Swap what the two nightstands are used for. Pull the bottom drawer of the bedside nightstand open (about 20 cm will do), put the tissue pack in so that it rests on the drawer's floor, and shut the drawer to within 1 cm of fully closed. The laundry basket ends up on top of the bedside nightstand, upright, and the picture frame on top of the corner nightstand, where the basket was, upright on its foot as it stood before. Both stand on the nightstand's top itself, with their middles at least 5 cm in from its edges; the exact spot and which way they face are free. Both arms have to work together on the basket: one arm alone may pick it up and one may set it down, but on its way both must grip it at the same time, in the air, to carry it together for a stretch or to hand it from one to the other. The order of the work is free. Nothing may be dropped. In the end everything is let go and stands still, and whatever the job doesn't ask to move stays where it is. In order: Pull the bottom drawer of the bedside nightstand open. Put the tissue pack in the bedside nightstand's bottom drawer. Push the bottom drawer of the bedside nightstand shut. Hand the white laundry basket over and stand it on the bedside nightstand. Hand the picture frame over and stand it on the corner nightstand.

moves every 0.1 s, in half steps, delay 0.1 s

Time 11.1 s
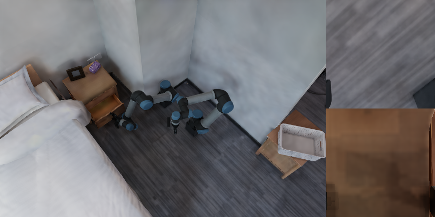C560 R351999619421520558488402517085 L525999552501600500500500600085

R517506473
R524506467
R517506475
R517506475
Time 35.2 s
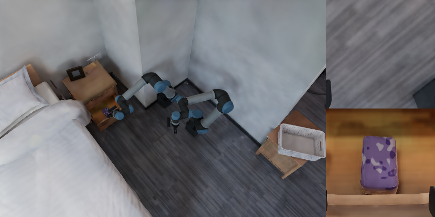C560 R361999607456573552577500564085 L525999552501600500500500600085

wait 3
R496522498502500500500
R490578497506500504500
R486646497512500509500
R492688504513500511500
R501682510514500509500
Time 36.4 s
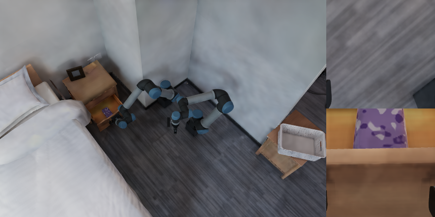C560 R359999608451564558577501564085 L525999552501600500500500600085

R502510502
R502510500
R502510500
R502508500
R500504500
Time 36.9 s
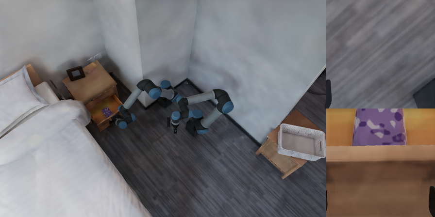C560 R359999608451564559577500564085 L525999552501600500500500600085

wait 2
R493500510
R487500519
R481500527
R481500525
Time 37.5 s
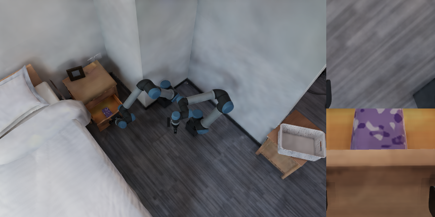C560 R358999610451564559577500564085 L525999552501600500500500600085

R479498525
R481498527
R478498529
R480500529
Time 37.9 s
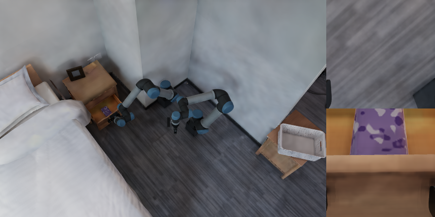C560 R355999614451565559577500564085 L525999552501600500500500600085

R479498527
R481500527
R481500527
R480500529
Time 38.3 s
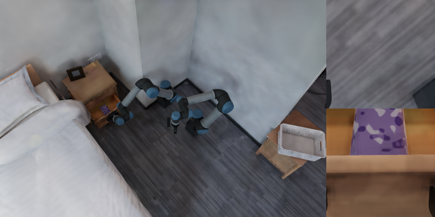C560 R351999619451565559577500564085 L525999552501600500500500600085

R478500529
R478500529
R480502529
R480502529
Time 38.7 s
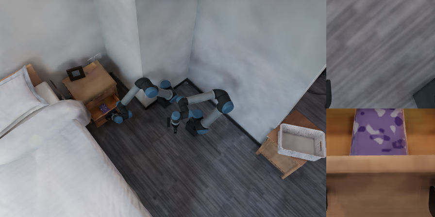C560 R348999623451565559577500564085 L525999552501600500500500600085

R480502529
R481500527
R481500527
R480502529
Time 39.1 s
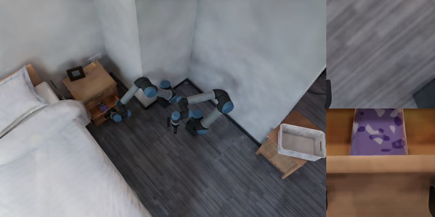C560 R344999628451565559577500564085 L525999552501600500500500600085

R478502529
R480502529
R481502527
R480500529
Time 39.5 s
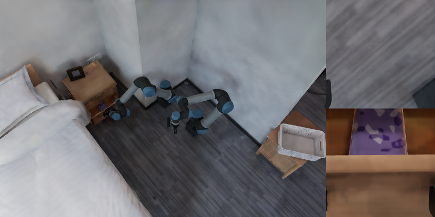C560 R341999633451565559577500564085 L525999552501600500500500600085

R478500529
R478500529
R479500527
R479500527
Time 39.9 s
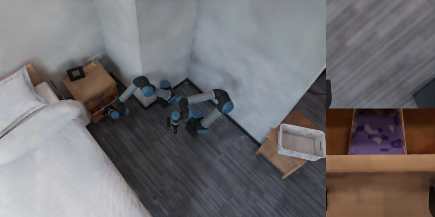C560 R337999637451565559577500564085 L525999552501600500500500600085

R479500527
R479500527
R479498527
R479498527
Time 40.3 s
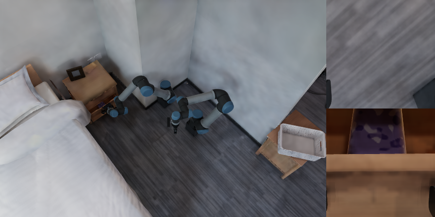C560 R334999642451565559577500564085 L525999552501600500500500600085

R483498519
R485498517
R485498517
R483498519
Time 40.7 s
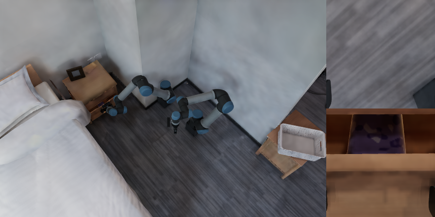C560 R331999645451565559577500564085 L525999552501600500500500600085

R485498517
R485498515
R487498515
R487498513
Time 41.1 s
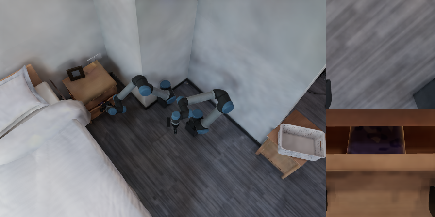C560 R329999648451565559577500564085 L525999552501600500500500600085

R489498513
R489498511
R489498511
R490498509
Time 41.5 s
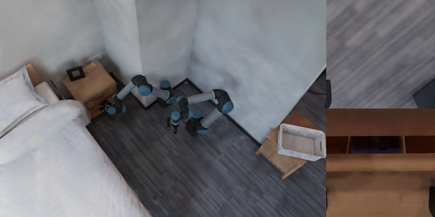C560 R328999649451565559577500564085 L525999552501600500500500600085

R490498509
R492498510
R494498508
R494498508
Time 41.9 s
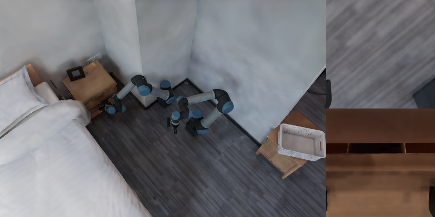C560 R327999651451565559577500564085 L525999552501600500500500600085

R494498508
R494498508
R494498508
R494498508
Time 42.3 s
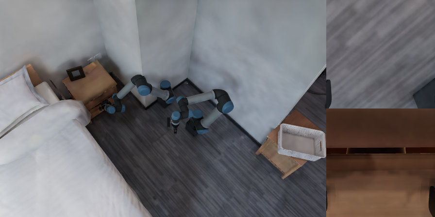C560 R326999652451565559577500564085 L525999552501600500500500600085

R492498508
R494498506
R494498506
R494498508
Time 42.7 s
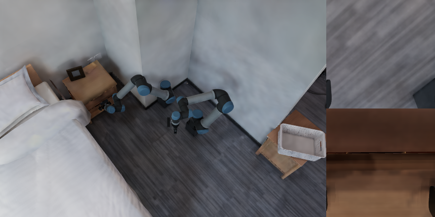C560 R326999652451565559577500564085 L525999552501600500500500600085

R494498508
R494498508
R494496506
R494496506
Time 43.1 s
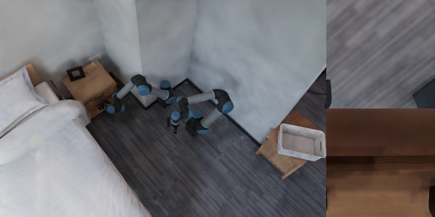C560 R325999653451565559577500564085 L525999552501600500500500600085

R496498504
R496498504
R496496504
R498496504
R498496504
R498496504
R498496504
R508480490
R521466477
R542436454500500502494
